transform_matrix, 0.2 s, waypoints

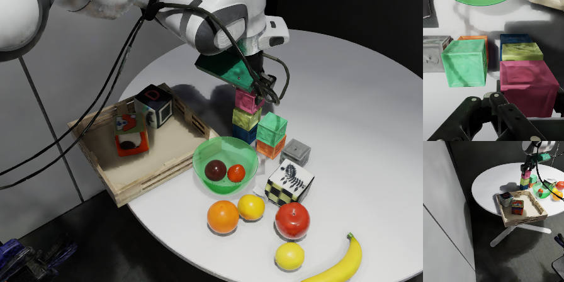R 785 -32 148, 20 -1 -98, 2 100 -1, 52. Camera 162 -402 746, 54 42 -73, 62 -79 0
matrix: -0.980 0.016 0.200 0.785 0.013 1.000 -0.013 -0.032 -0.200 -0.010 -0.980 0.148; gripper: 0.052

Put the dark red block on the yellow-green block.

matrix: -0.979 0.015 0.205 0.786 0.014 1.000 -0.003 -0.029 -0.205 0.000 -0.979 0.146; gripper: 0.013
